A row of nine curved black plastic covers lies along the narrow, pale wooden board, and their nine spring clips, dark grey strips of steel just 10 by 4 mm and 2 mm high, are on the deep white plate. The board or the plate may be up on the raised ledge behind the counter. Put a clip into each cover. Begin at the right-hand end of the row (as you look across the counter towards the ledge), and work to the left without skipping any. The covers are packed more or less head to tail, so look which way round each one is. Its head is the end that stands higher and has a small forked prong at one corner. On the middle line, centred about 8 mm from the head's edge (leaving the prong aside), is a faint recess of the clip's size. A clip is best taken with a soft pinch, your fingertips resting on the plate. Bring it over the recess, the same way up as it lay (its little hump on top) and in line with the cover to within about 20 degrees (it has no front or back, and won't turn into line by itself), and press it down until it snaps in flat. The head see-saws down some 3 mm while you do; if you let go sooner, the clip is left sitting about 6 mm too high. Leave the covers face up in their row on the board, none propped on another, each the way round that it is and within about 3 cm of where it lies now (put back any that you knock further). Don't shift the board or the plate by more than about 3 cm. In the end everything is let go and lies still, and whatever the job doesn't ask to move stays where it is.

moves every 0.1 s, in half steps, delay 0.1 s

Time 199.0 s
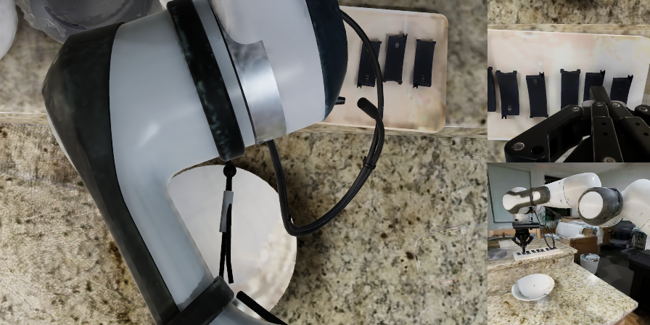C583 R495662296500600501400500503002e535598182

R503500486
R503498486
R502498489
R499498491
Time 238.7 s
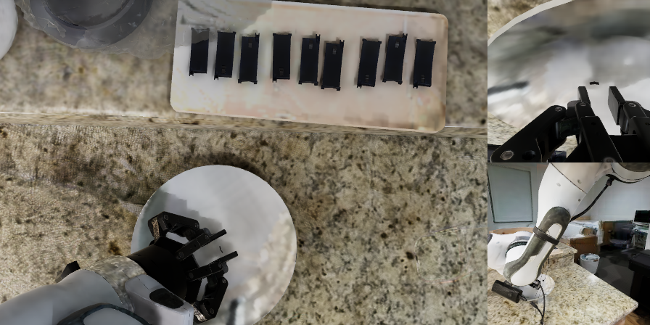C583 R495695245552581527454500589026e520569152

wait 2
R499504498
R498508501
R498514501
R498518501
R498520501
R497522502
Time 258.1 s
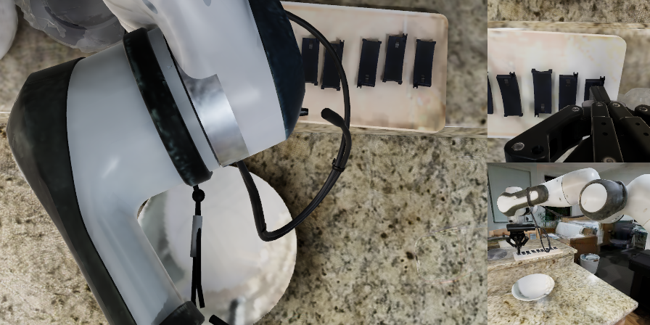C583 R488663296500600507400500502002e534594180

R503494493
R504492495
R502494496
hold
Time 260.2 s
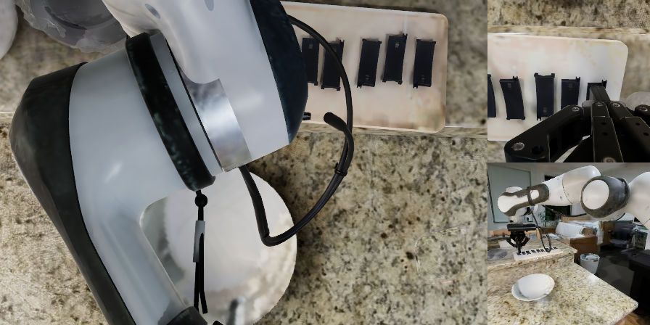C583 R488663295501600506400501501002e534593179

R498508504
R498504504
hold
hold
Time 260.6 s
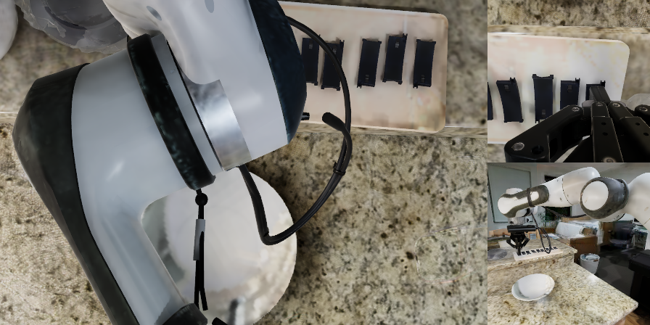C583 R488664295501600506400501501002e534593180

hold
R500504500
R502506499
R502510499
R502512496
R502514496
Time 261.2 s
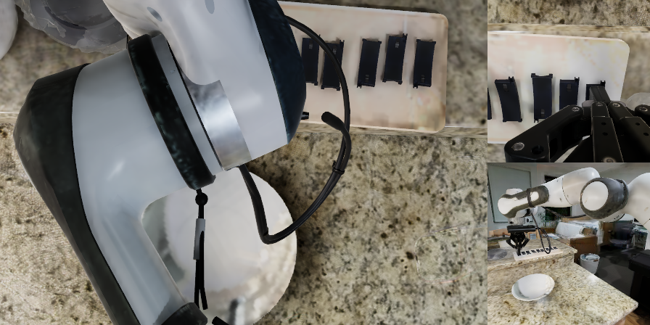C583 R488664296500600507400500501002e534594180

R503516493
R504514492
R506514491
R507518488
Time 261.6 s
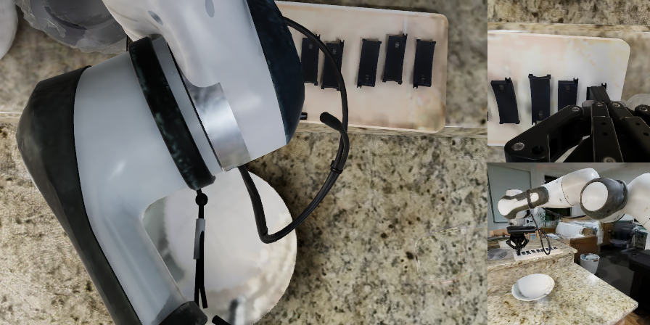C583 R488666296500600507400500501002e534594180

R508522487
R500500500500500500498
hold
hold
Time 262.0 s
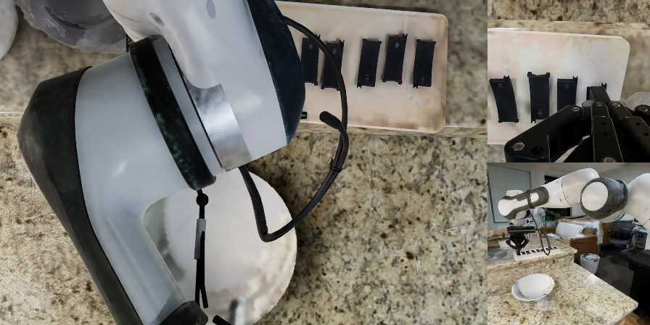C583 R487666297500600508400500501002e534594180

hold
R500498500
R500494500
R500494500500500500514
R500492500500500500506
R503476498500500500515
R506460498500500500506
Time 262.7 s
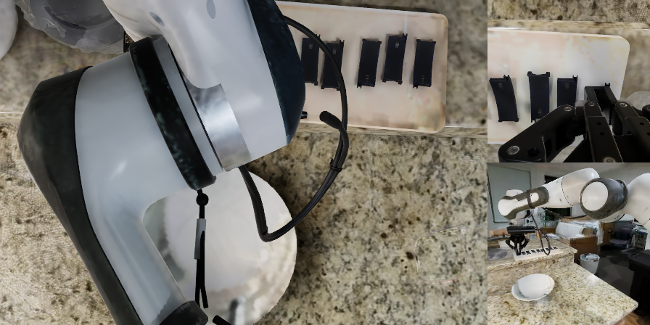C583 R487665297500600508400499501011e534594180

R525436495497500499510
R544418490
R564414483494500499500
R575414478494498499500
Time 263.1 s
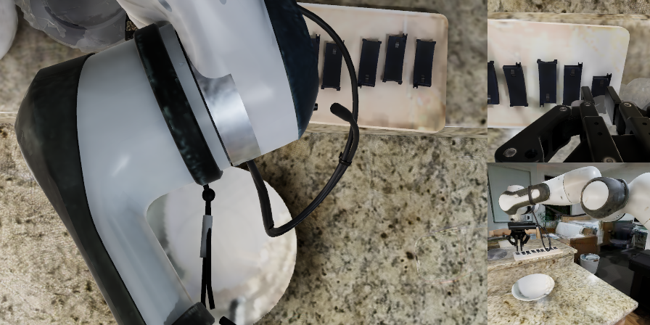C583 R490659298500600510400499502019e535593180

R570428475492498498540
R558442468490498500540
R535462466491498501540
R518474469491498501540
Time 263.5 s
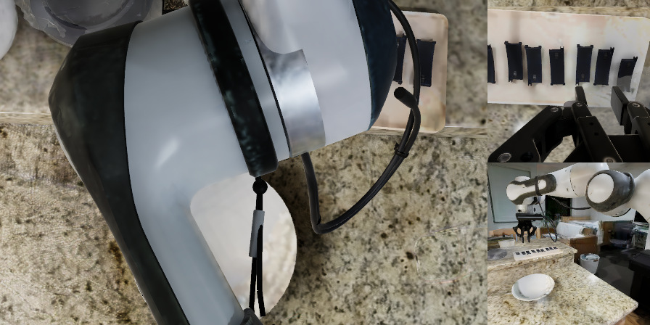C583 R501648299501599510400501502036e539588178

R505486468491498501540
R499492470491498501538
R498494472492498503529
R498492472494498502520
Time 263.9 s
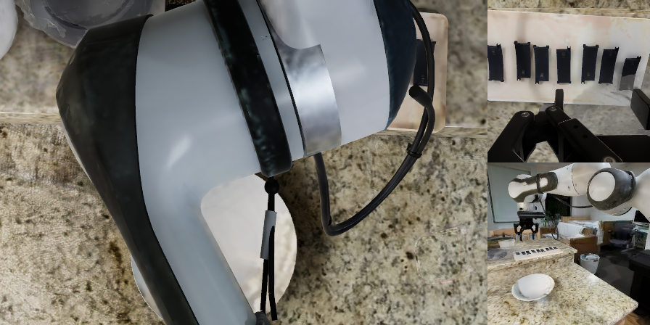C583 R502647299501600509400501502069e539587178

R499492474494498502510
R499492474494498502500
R500492476494500502500
R502494482
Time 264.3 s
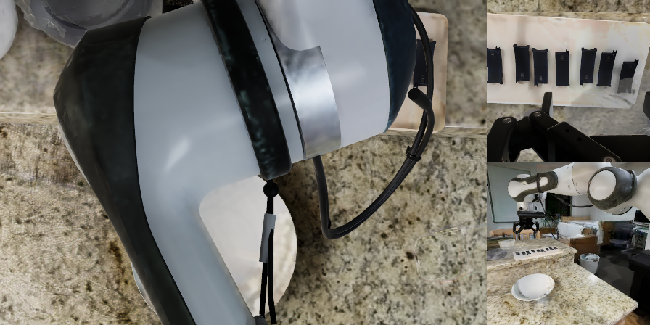C583 R502646297501600508400500501089e540587178

R504496488
R504500495
R502504499
R501504502
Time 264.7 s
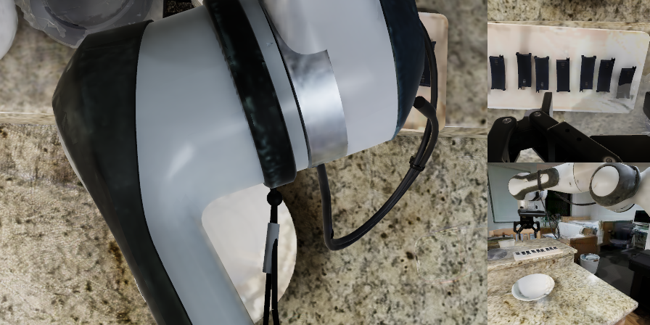C583 R502645295500600506400500502089e540585176

R499502503
R499500506
R499500506
R499500506
R499500506
R499500506
R499500506
R499500506
R499498506
R499498506
R497500507
R497500507
R498500504
R498500504
hold
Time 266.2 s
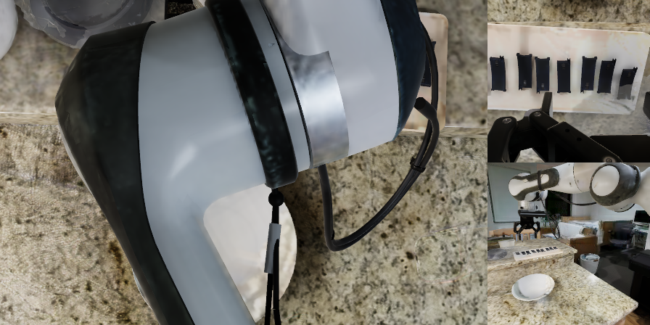C583 R502646295500600506400500502089e540584176

hold
hold
hold
hold
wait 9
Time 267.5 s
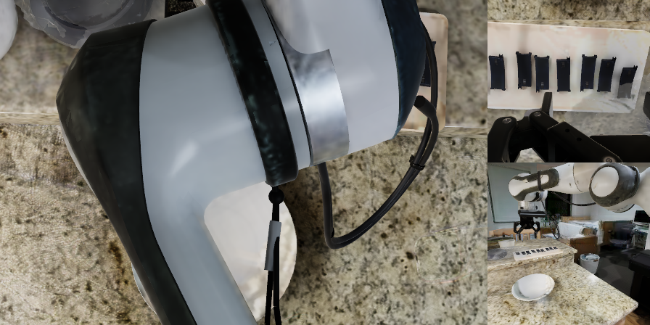C583 R502646295500600507400500502089e540585177

hold
hold
hold
hold
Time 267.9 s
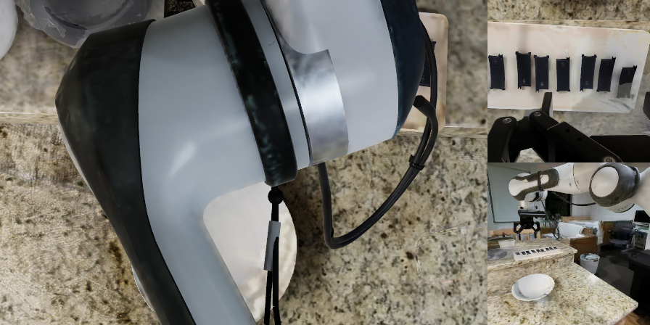C583 R502646295500600507400500502089e540585177

done
